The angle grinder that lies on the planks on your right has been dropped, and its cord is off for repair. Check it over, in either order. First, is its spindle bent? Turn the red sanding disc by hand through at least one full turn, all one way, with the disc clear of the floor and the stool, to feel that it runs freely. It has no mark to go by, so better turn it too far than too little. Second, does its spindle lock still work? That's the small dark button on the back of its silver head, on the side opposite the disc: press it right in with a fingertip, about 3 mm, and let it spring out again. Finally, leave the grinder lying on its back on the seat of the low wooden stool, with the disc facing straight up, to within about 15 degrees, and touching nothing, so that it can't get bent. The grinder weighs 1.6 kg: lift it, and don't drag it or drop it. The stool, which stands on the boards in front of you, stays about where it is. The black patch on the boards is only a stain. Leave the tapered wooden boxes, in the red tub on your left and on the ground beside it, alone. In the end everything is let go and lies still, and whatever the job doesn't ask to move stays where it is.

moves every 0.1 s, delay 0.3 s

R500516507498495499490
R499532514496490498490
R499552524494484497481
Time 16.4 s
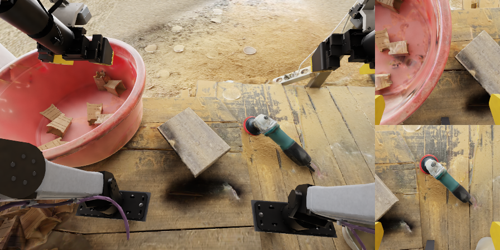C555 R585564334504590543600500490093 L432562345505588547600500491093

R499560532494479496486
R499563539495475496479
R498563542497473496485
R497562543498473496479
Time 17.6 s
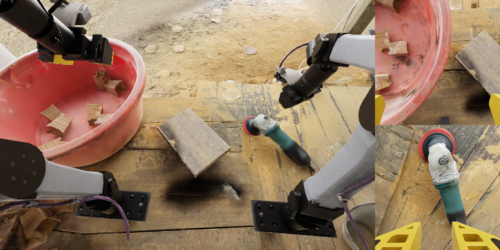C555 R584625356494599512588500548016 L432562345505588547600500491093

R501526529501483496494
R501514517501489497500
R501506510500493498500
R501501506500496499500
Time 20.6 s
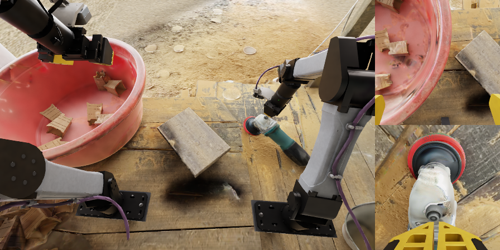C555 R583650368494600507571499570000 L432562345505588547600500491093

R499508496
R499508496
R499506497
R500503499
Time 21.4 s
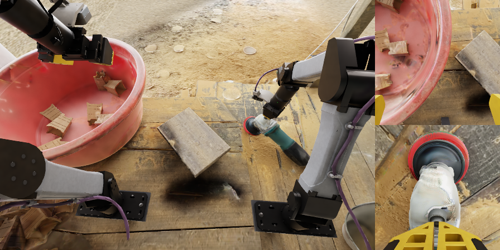C555 R583652368494600507572499570000 L432562345505588547600500491093

hold
R500503499
R500506500
R499509500
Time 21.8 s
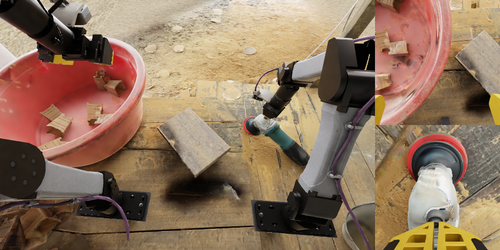C555 R583652368494600508572499569000 L432562345505588547600500491093

R499511500
R499511500
R499511500
R500509500
R500509499
R500508499
R500508499
R500508499
R500508499
R500508499
R499508499
R499508499
R499508499
R499508499
R499510499
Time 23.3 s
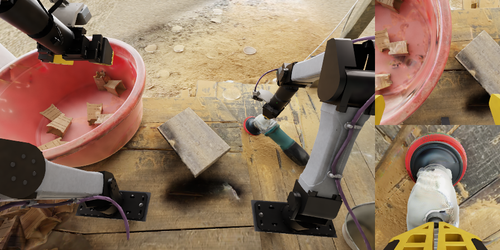C555 R583653368495600508572498569000 L432562345505588547600500491093

R498513499
R498513499
R498513498
R497513498
R497513497
R496513497
R496512497
R496512497
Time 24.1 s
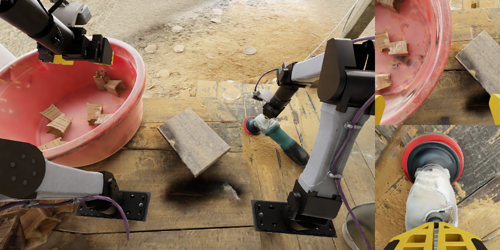C555 R583653369496600509572497569000 L432562345505588547600500491093

R496513497
R497513497
R496512497
R496513497
R496513497
R496513497
R497502496
R498492495
R504478490498499505528
R510465487498499508528
R521467481498498517540
R531472474497497523529
R537475476499496528540
R535478481501495530527
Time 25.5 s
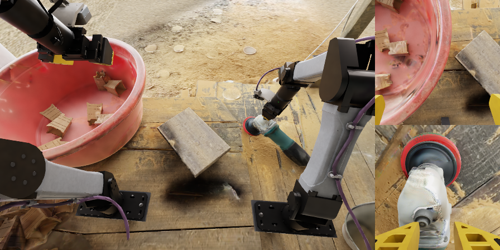C555 R585652366491599507573501568037 L432562345505588547600500491093

R528485480501492533527
R521489475500491534515
R513486476500492531508
R507480479501493527500
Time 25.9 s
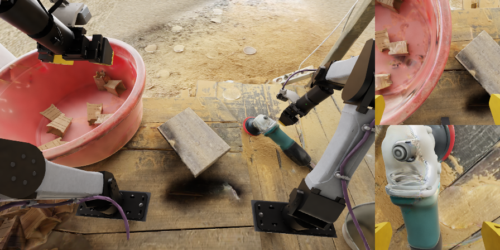C555 R603650361470595507573518566085 L432562345505588547600500491093

R496476487501494521500
R489474493501495515500
R486475495501497512500
R488476496501498509500
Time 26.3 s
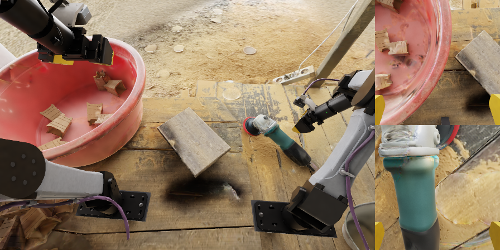C555 R611654355450587505565534569092 L432562345505588547600500491093

R490478498501499508500
R491478498501499508500
R493480498501500506500
R495484498500500505500
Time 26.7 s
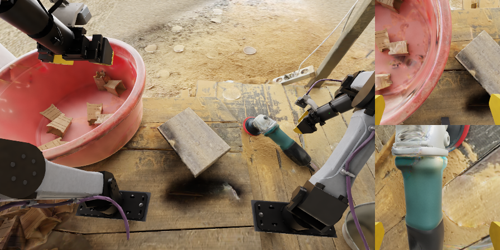C555 R610652354446584504561536570092 L432562345505588547600500491093

R496488496499500503500
R499490497
R501493498
R502494500
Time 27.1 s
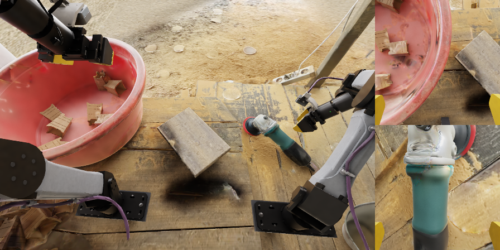C555 R608649354442581504559539571092 L432562345505588547600500491093

R503495501
R503496501
R503496502
R503496502
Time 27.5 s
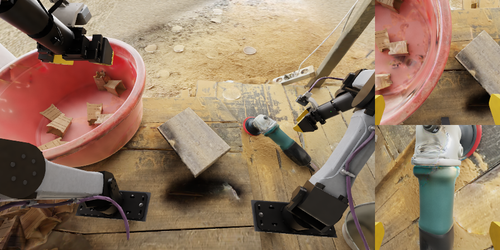C555 R607649353440580503558541571092 L432562345505588547600500491093

R502498501
hold
hold
hold
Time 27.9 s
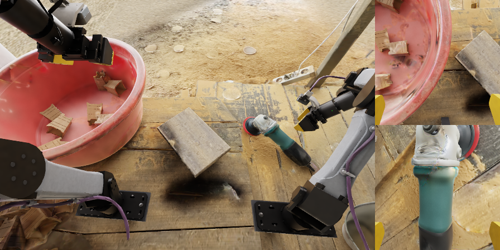C555 R607647354441581504558539571092 L432562345505588547600500491093

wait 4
R499511499496499503500
R496521498493498507500
R491536495488497512500
R481555487482496517500
R468562479478495520500
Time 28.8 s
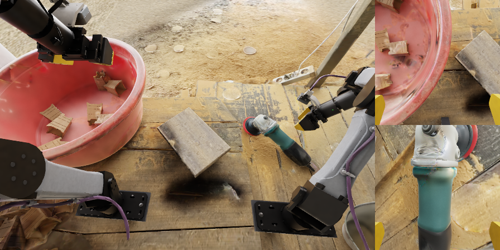C555 R609645356442582505559537572092 L432562345505588547600500491093

R460557477479495520500
R459543479484495517500
R459534483487495515500
R463527486491497512496
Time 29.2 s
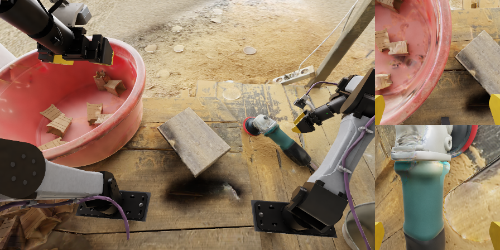C555 R607661354433574493552553567092 L432562345505588547600500491093

R468525487493498510500
R474521487493499508500
R478521486494500507500
R482520488494500506500
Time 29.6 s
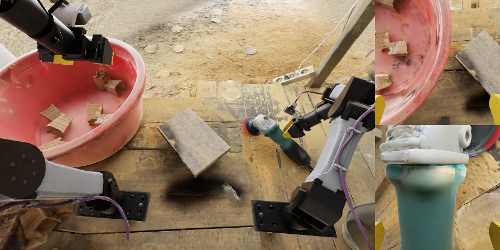C555 R600666353429569487546560565089 L432562345505588547600500491093

R483520488495500506500
R485518491495500505500
R484519490495500505500
R486518490495500505500
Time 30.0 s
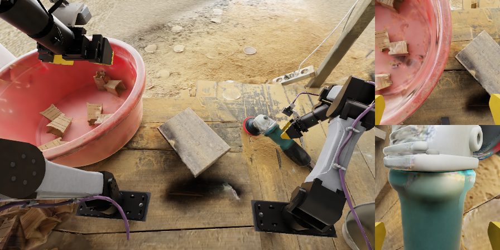C555 R599666352428568486545562565089 L432562345505588547600500491093

R489514492496500504500
R495507496
hold
R501498501
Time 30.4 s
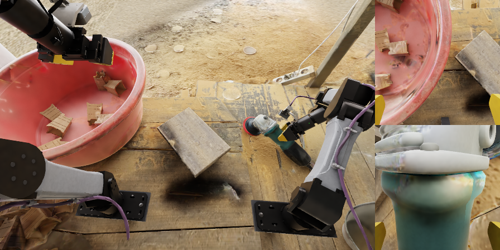C555 R596670350426565483543565563089 L432562345505588547600500491093

R501498501
R501498501
R501498501
R501498501
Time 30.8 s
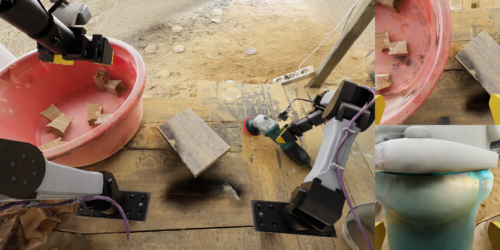C555 R595671350425564483542567562089 L432562345505588547600500491093

R501498501
R501498501
R501498501
R501498501
R502496500500500500493
R503494499500500500493
R502494499500500500460
R501494500500499500460
R502496501501499499460
R502496501501499499460
R502496502502499499460
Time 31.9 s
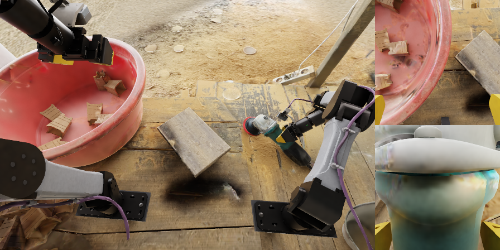C555 R594671349424563482541568561075 L432562345505588547600500491093

R502496502
R502496501
R502496501
R502496501
R502490501503501496490
R501484502505502493490
R501474502507504487490
R501464504508506484490
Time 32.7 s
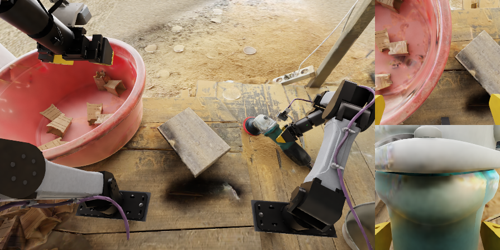C555 R594671349425563483542567562075 L432562345505588547600500491093

R501461506510509480490
R502459509511513478490
R501462513513515477490
R500467518516516478490
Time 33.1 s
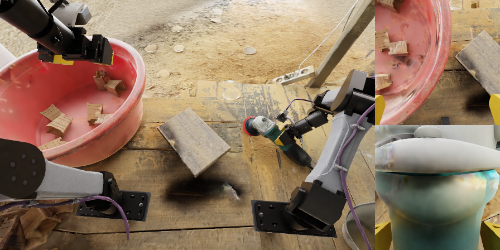C555 R593670347436576490552552567075 L432562345505588547600500491093

R500471525519515478490
R503474530522515477490
R507476533524515476490
R511477536526515474490
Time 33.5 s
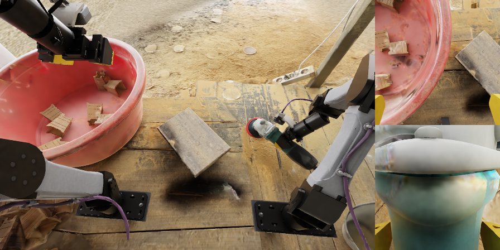C555 R592666342455589499567535565075 L432562345505588547600500491093

R515479540527516472490
R519481543529516469490
R523483546530516467490
R526484549532517466490
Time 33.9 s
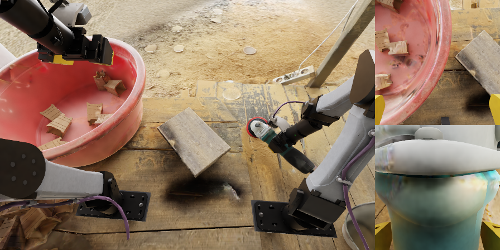C555 R587665339474596511577514563075 L432562345505588547600500491093

R528484553534517464490
R529482558537517464490
R530482562539517465490
R531483562539518467490
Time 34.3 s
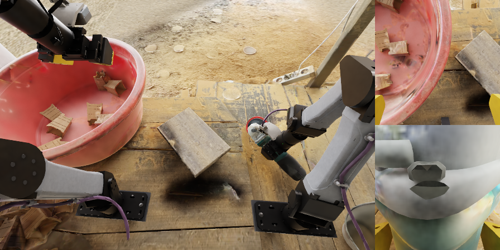C555 R584669334500598520580488558075 L432562345505588547600500491093

R533481561538517471490
R500500500500500500490
R500500500500500500490
R504494500498501503490
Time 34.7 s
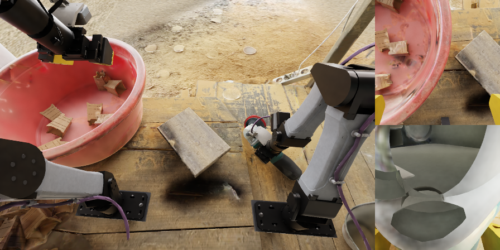C555 R582671335516594529575470558075 L432562345505588547600500491093

R504494500499501503490
R503494501
R503495504
R502495506
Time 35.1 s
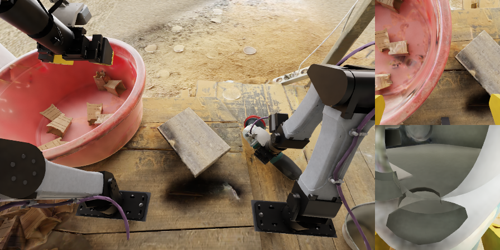C555 R582671335518594529575468558075 L432562345505588547600500491093

R502495506
R502495506
R502495506
R503495507
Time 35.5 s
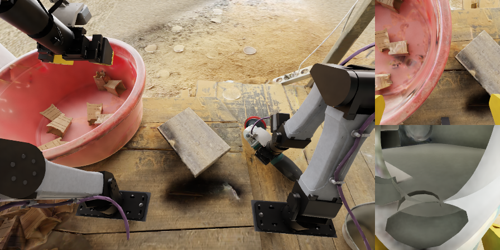C555 R582671334517595528575470558075 L432562345505588547600500491093

R503495508503501499490
R503496509503501499490
R503496509503501498490
R503496509503501498490
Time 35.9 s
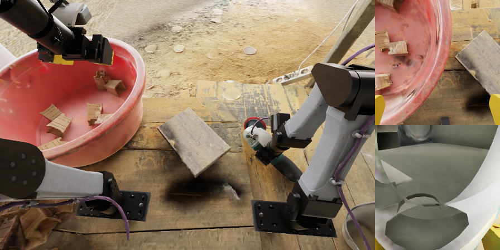C555 R581671333516595526575471559075 L432562345505588547600500491093

R502496508503500498490
R500498507506500496490
R499499506509499493490
R498500505512499489490
R497500506515499485490
R500501510516500484490
R502500512517501485490
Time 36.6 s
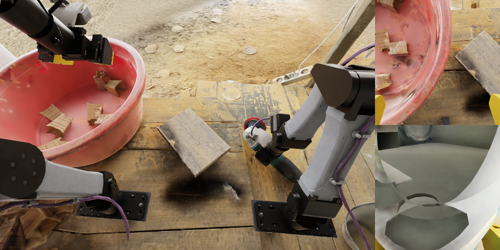C555 R580671332517595528574469560075 L432562345505588547600500491093

R504500511517501486490
R505499511516501488490
R505498510515501491514
R504497509513501495506
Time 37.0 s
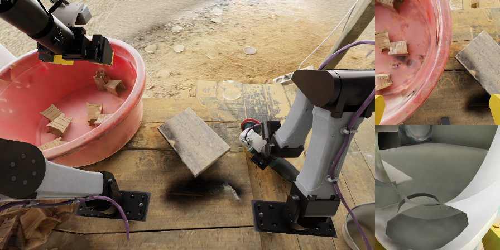C555 R578672331526590535568457559075 L432562345505588547600500491093

R502496507512501497514
R502496506512501497506
R501496505511501498508
R500498503509500499500
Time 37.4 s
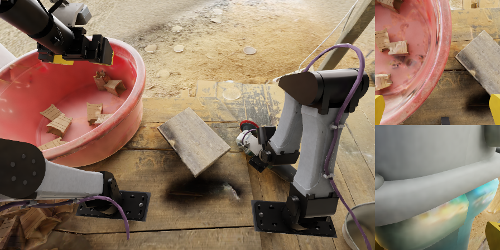C555 R577672331529586542564450558084 L432562345505588547600500491093

R501499503507501499500
R501501502506501499500
R501501502506501499500
R501501502506501499500
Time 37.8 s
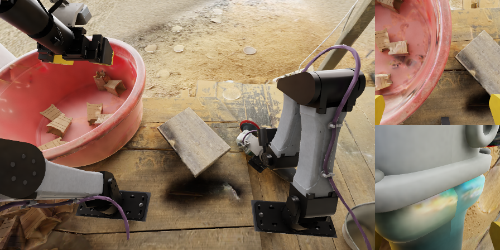C555 R577671332529584546564447556092 L432562345505588547600500491093

R501501502505501499500
R502501502504501499500
R502500501503501499500
R502499501
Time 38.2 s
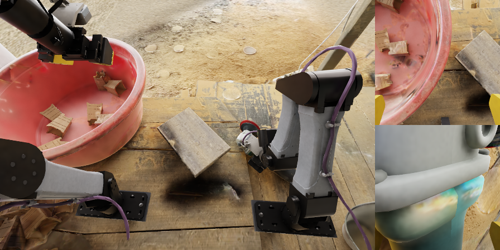C555 R577672332529583548564446554092 L432562345505588547600500491093

hold
hold
hold
hold
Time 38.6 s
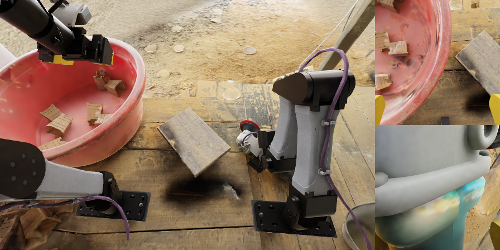C555 R577672332529582550564445553092 L432562345505588547600500491093

hold
R500498498499501501500
R498497497498500503500
R495497495496500506500
R492497495495499509500
R491497494492498514500
R490498492489497518500
R492491488485494522500
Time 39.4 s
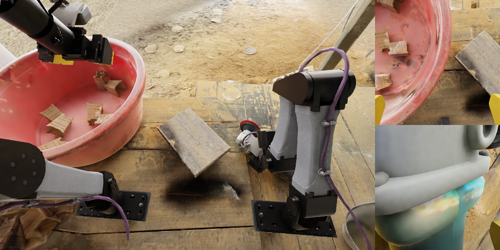C555 R577671332529582549564446554092 L432562345505588547600500491093

R492482487483490524500
R493475487479486530500
R493471487475483534500
R495474490472484538500
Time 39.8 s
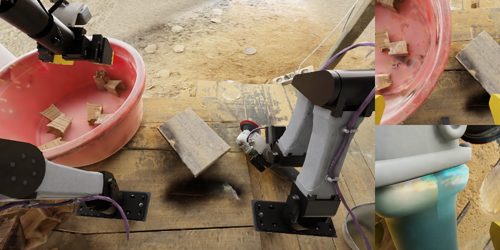C555 R578667331517589543573459556093 L432562345505588547600500491093

R495475495471486540500
R491479492469488544500
R482488478463490548500
R477489469459492552500
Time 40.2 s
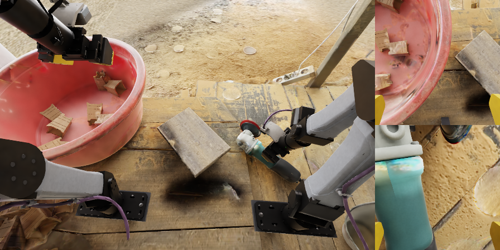C555 R586659337497595532576481563093 L432562345505588547600500491093

R478480474460495553500
R478473478465497549500
R476468477469499545500
R470468471475500538500
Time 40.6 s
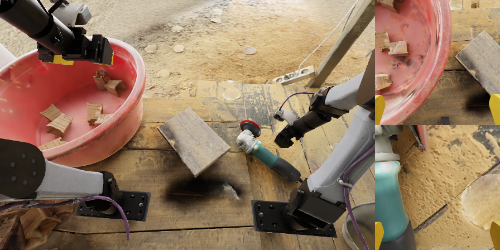C555 R595659345468594507572520567093 L432562345505588547600500491093

R464468466480501531500
R463469468484501526500
R468473476487502522500
R472475481489503520500
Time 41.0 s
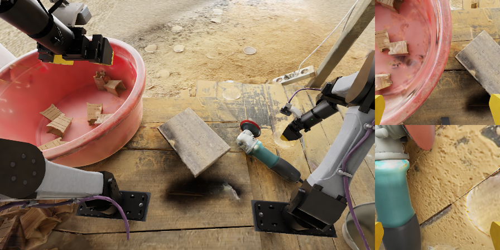C555 R597658346450586491564544563093 L432562345505588547600500491093

R474477483491503519500
R476479484491503517500
R478481484491503515500
R482483484491503513500
